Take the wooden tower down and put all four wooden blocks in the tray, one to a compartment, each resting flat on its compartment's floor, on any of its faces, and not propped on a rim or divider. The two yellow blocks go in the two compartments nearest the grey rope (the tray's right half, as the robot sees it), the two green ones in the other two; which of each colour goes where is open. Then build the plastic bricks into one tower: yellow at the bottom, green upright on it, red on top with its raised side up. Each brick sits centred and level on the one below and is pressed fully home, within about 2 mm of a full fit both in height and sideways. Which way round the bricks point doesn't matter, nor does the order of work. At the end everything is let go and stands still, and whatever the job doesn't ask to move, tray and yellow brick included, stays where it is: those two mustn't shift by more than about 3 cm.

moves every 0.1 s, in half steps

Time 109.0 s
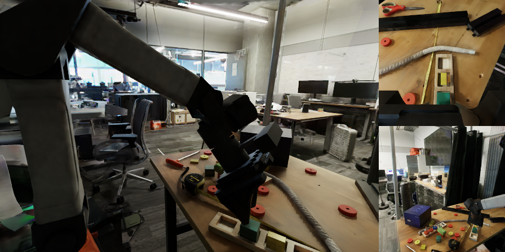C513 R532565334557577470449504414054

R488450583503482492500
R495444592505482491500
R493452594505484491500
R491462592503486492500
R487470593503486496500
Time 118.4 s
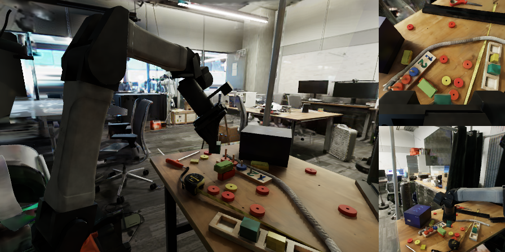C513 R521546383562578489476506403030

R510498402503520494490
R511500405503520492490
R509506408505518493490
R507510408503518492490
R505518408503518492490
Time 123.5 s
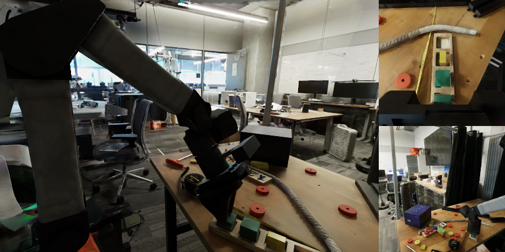C513 R523573339552579468448500415030

hold
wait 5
R502496500500500498523
R502496500500500498523
R502498500500500498522
hold
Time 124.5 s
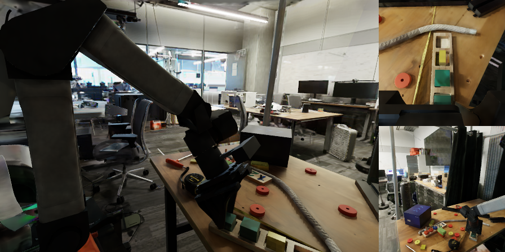C513 R523573339551580468448499415053

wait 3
R506470503507500491500
R508444503513500482500
R509434505515500480500
R507440505513500482500
R500464512507494491500
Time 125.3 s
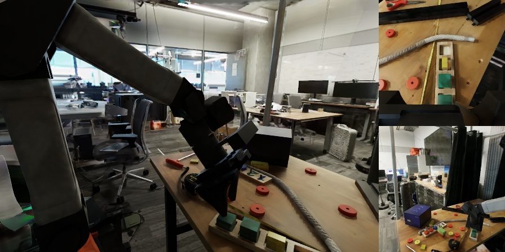C513 R524565340558576472448509415053

R497476522505486497500
R492476541502474498500
R487474561502460498500
R485472579504450501500
R484472585504446501500
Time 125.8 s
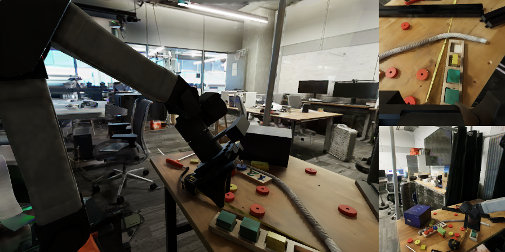C513 R522564347562576481463507407053

R482474588504444501500
R483474591504442501500
R481476590504440503500
R481480590504440503500
R479484592501440504500
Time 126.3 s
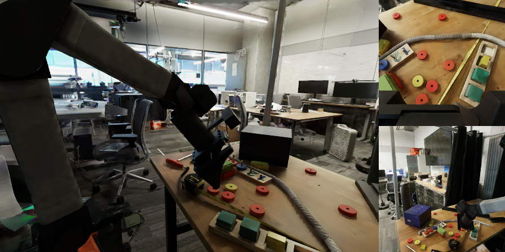C513 R519561362565576503495508400053

R477490592499440506500
R475496591497438506500
R475496591497438504500
R475496591497438504500
R475494589499438504500
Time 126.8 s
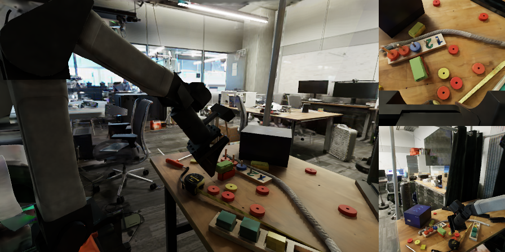C513 R516561377558578522529505405053

R475494589500438502500
R473496591500438502500
R471496593500438502500
R471498591500438502500
R471498591500438502500
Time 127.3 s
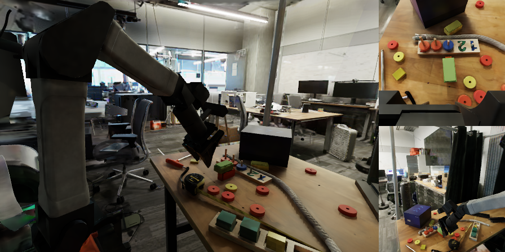C513 R513562392547579538560503420053

R471496591500438500500
R469498591500438500500
R467500588498438500500
R466502586498438500500
R464506584498436502500
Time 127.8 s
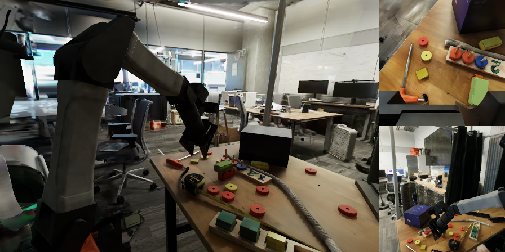C513 R509562407532580550583501445053

R467506578498440502500
R470506571500446500500
R471506561502452500500
R474502543502466500500
R477506535502472502500
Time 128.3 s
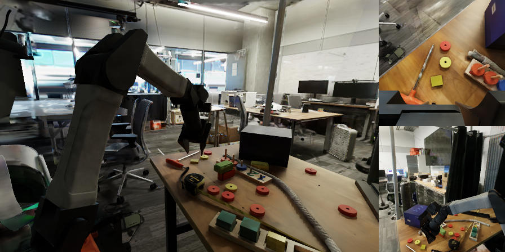C513 R507564417519581556595500468053

R479508533500474502500
R481512534499476504500
R479512531499478504500
R480510529499478504500
R481506524502482502500
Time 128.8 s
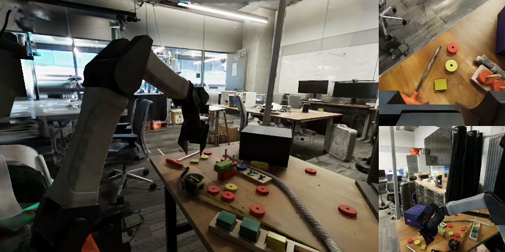C513 R506566420513582556597500477053

R483508522502484502500
R483512520499486504500
R483512520499488504500
R483510518499490504500
R484504516501492504500
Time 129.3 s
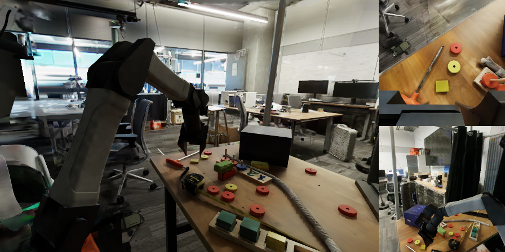C513 R505568421511582556598500480053

R486500514502492502500
R486500514502492502500
R486500514502492502500
R488502512502494502500
R491502507
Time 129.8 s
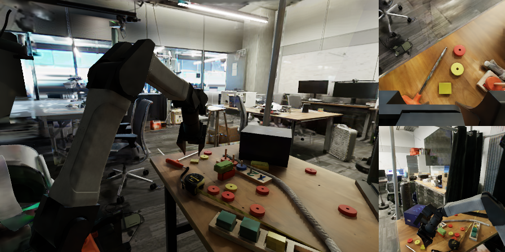C513 R504568423509582557599501483053

R496502501
hold
hold
hold
R517492525511500493500
R530486545522500489500
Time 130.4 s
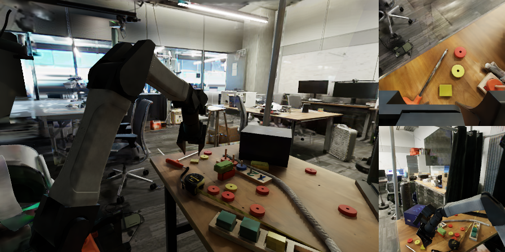C513 R505567426510579560599500484053

R532486547522500489500
R519502523509502495500
R509516505
R506520499498502502500
R505520497
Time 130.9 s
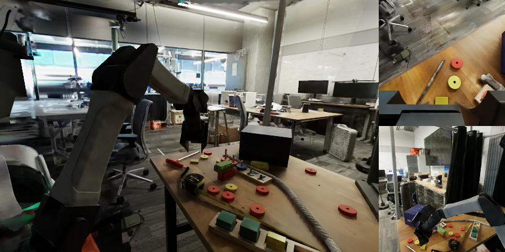C513 R507567430512575565599498484053

R505528495495502503500
R503532494494502503500
R503532494494502503500
R505528495
R505522495496502501500
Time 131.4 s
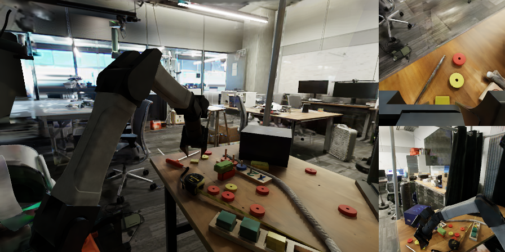C513 R507573430510578562599499484053

R505520495
R503522494496502501500
R503522494
R505518495
R505512495
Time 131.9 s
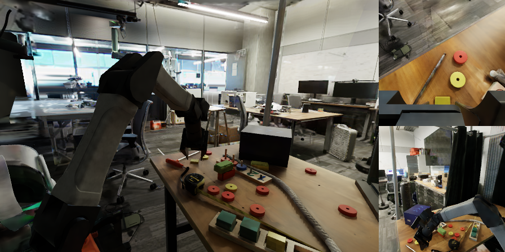C513 R507575430510579561599500484053

R505510495
R503510494
R503510494
R503510492
R503510492
R501512490
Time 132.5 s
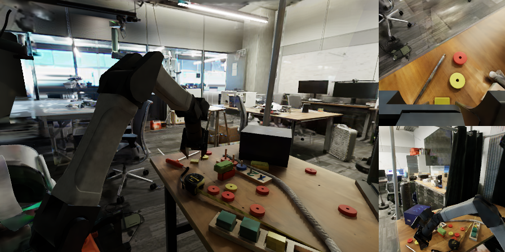C513 R507575430510578562599500484053

R501512490
R501512490
R501508492
R503504494
R503502496
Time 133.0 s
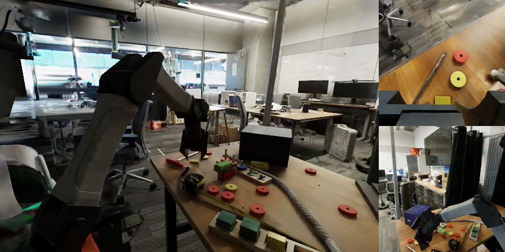C513 R507576430510579561599500484053

hold
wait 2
R500500500498500502460
R500500500498500502460
R502498502500500500462
R501496504500500500472
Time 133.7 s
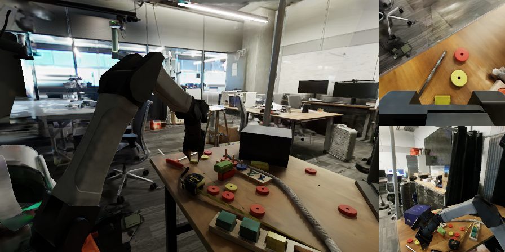C513 R506576429509579560599501484028

R502498502500500500472
R501496504500500500472
R502496502
R502498502
R503470506506500497490
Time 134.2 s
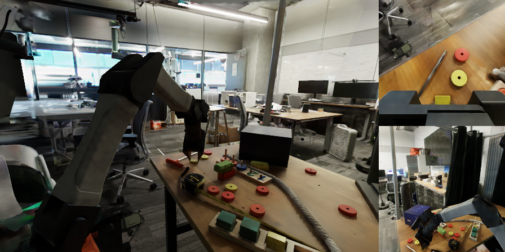C513 R506576429509580560599501484028

R505444509513500494490
R505434509515500492490
R505424511518500490490
R510416499516506490490
R516410490515512492490
R525400463513526494490
R535396436511538495490
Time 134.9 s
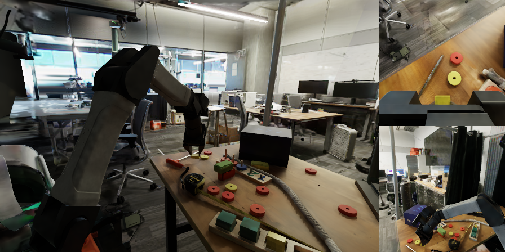C513 R508569427514578562598499479028

R542400419511546495490
R542410415508548497490
R533430424506542499490
R531442424506542501490
R529446419506542501490
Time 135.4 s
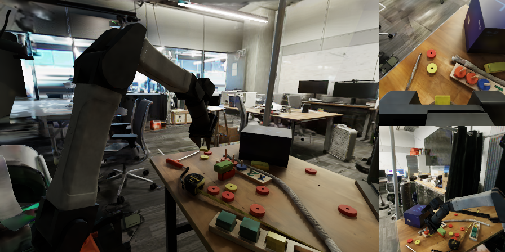C513 R515558415529577557590498457028

R527446421506540499490
R529442419508542497490
R530442417508542497490
R527448421506538499490
R530452417506540499490
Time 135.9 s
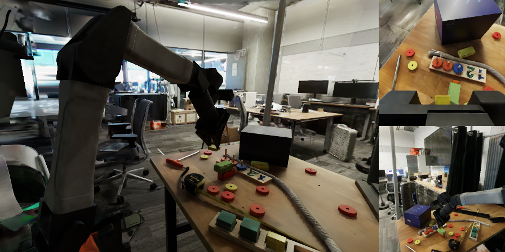C513 R523551399542577547576498435028

R528454415508542497490
R525456421508538497490
R526456417508540497490
R526458415506540497490
R524462418506538497490
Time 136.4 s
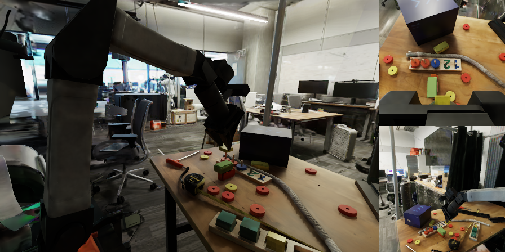C513 R530547384552577536558499419028

R524464416506538497490
R524466413506540497490
R522470418506538497490
R522472416507538495490
R522474414506540497490
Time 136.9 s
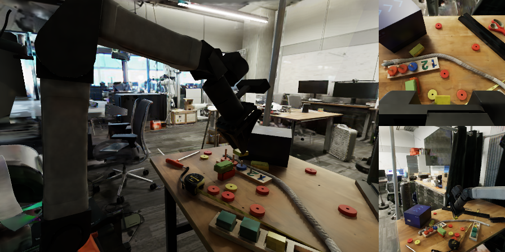C513 R537544369559577523538499407028

R518476418506538497490
R522478416507538495490
R522478416509540493490
R517480420507536495490
R518488418507538495490
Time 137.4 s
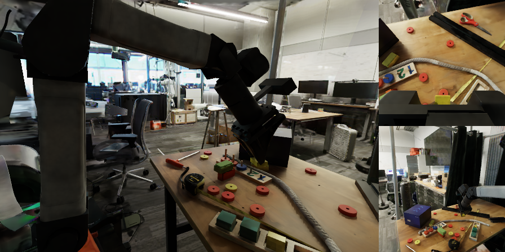C513 R544544354563578509514500401028

R520492418507538495490
R517496424507536495490
R519504424505538495490
R521514424505540495490
R518520430505536497490
